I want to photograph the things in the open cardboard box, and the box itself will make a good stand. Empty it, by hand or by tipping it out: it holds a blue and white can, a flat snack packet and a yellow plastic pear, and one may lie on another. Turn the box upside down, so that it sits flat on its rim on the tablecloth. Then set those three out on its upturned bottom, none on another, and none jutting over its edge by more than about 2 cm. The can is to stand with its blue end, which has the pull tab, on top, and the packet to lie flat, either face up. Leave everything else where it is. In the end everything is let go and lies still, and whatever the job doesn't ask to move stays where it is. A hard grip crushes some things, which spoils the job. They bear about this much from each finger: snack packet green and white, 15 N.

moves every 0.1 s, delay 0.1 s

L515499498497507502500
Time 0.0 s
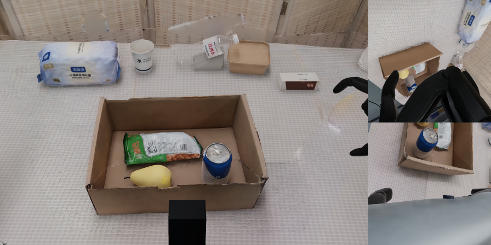C549 R570605342443578526489461591101e618535272 L408609360556572540495454589103e381537280

L529497496494513504500
L537495495493516505500
L537496494493516506500
L524498496496511504500
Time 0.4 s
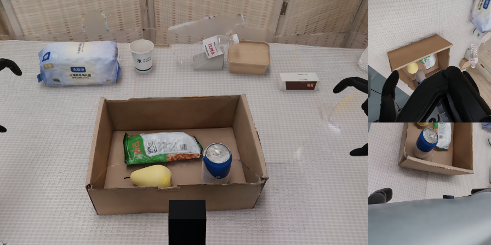C549 R570605342443578526489461591101e618535272 L419608359558578524513462591103e383530283

L524498497496511504500
L530498495493514505500
L526496497495511503500
L524498497496511504500
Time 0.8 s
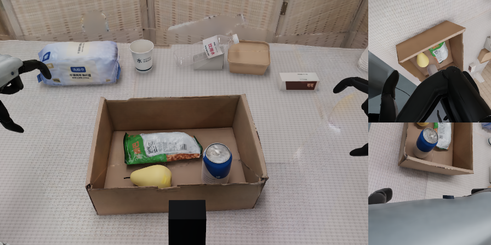C549 R570605342443578526489461591101e618535272 L430607357556582509531470590103e386522286

L531500495494514505500
L526498496496511504500
L525499497496511504500
L530502496494514505500
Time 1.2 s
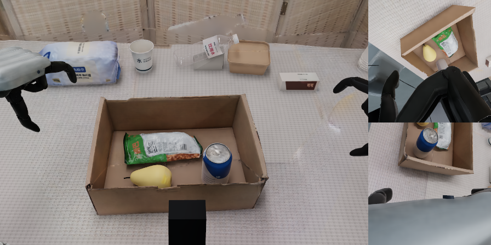C549 R570605342443578526489461591101e618535272 L440607356552585494546478586103e390517290

L525500498496511504500
L524501498496511504500
L530502496494514505500
L525500498497512504500
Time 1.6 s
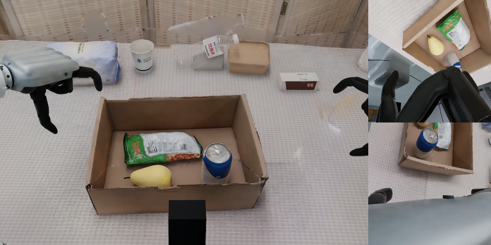C549 R570605342443578526489461591101e618535272 L451608354546586478560488579103e394514294

L523503498497511504500
L529509496494512505500
L524505497497510504500
L519512498499507502500
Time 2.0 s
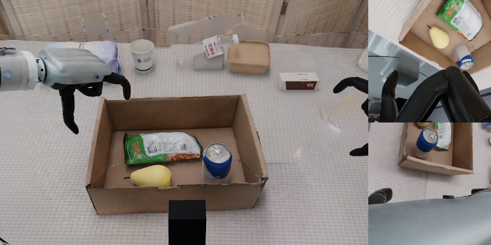C549 R570605342443578526489461591101e618535272 L462610353537587466573496568103e398513300

L520523497498506502500
L520520496497505501500
L516521498498502500500
L514528499
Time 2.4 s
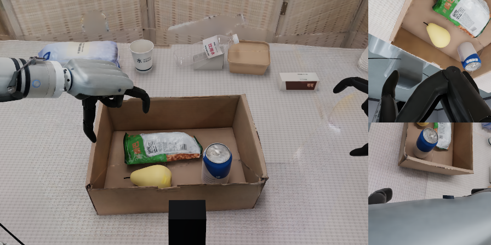C549 R570605342443578526489461591101e618535272 L469617352531587462578499563103e399519307

L516534496498500499500
L515534496
L514535497
L513533497
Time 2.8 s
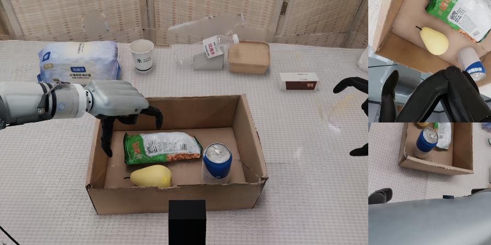C549 R570605342443578526489461591101e618535272 L474630352530587462579500562103e400531313

L509522497
L507517498
L507517500
L507517499
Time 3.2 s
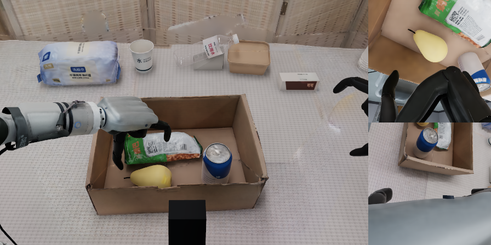C549 R570605342443578526489461591101e618535272 L478639351531587461579500562103e402541317

L505514499
L504511499
L503508500
L502507500
